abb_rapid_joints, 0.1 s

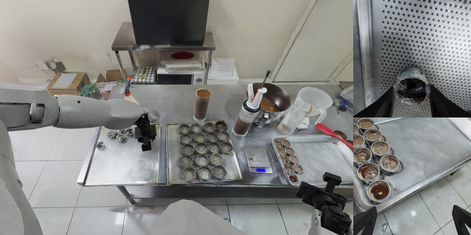R joints 6 -9 1 98 0 -41 0, 593 -280 99, 77 -7 -63, 3 -99 15, 89. L joints 46 70 -86 -88 -33 -19 48, 448 463 33, 1 -1 -100, -67 75 -1, 40. Torso joints -46. Base. Head 31 51. Camera 121 81 825, 53 33 -78, 53 -85 0
T_ROB_R: MoveAbsJ [6.0,-8.9,0.9,98.1,0.1,-41.5,0.2], vmax, fine, tool0;
T_ROB_R: g_MoveTo 89.4;
T_ROB_L: MoveAbsJ [45.5,70.3,-86.2,-88.3,-32.7,-19.1,48.1], vmax, fine, tool0;
T_ROB_L: g_MoveTo 40.2;
Set_torso [-45.8];
Set_base [0.0,0.0,0.0];
Set_head [31.4,51.3];

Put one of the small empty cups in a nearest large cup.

T_ROB_L: MoveAbsJ [45.6,70.4,-86.1,-88.4,-32.6,-19.1,48.2], vmax, fine, tool0;
T_ROB_L: g_MoveTo 37.7;
Set_base [-0.2,-0.1,0.0];
Set_head [31.4,51.2];
